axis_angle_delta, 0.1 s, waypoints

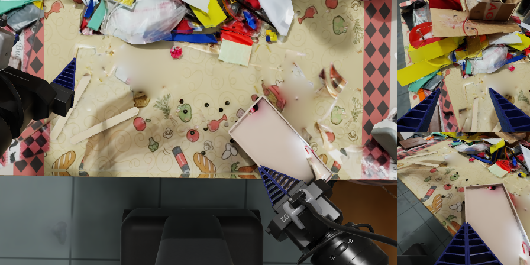R 223 -135 39, 62 58 -53, 68 -73 -1, 2. L 406 205 151, 69 -24 -68, -36 -93 -5, 85. Camera 302 -2 715, -2 -3 -100, 1 -100 3

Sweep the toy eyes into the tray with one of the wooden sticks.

right position: -3.0 1.0 0.0; rotation: 0.00 0.00 1.00 11.0; gripper: 0.0
left position: -2.0 -1.0 -2.0; rotation: 0.36 0.50 -0.79 8.8; gripper: 7.4
